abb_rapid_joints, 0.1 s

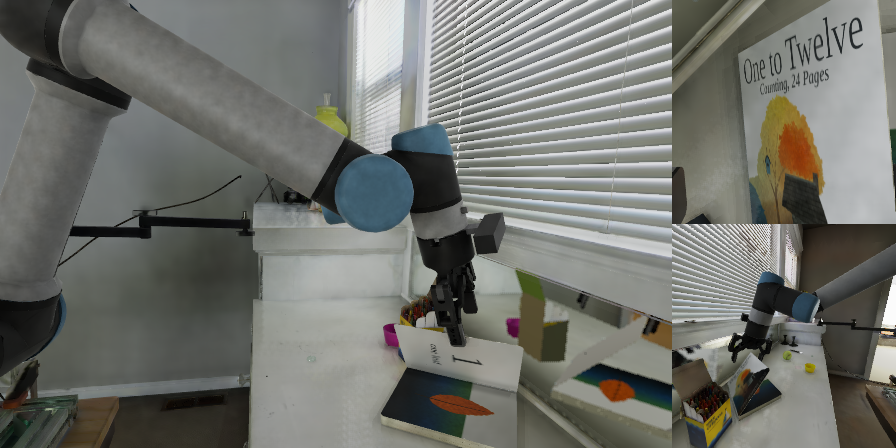R joints -192 -68 97 -137 -85 34, 690 10 136, 32 2 -95, -67 -70 -25, 85. Camera 347 -496 354, 26 96 -12, 97 -26 2
MoveAbsJ [-192.2,-68.3,97.1,-137.0,-84.8,33.9], vmax, fine, tool0;
g_MoveTo 84.9;

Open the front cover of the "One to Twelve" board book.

MoveAbsJ [-193.3,-69.1,98.0,-137.2,-81.0,29.6], vmax, fine, tool0;
g_MoveTo 75.2;
